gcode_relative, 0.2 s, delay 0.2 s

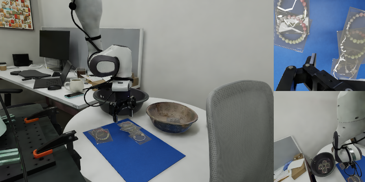R 501 42 76, 5 -3 -100, 100 6 5, 88. Camera 82 -538 447, 62 73 -30, 77 -63 5

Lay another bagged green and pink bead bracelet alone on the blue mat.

G91 G1 X-21.2 Y5.0 Z-8.6 A0.1 B0.3 C-0.6 S87.9
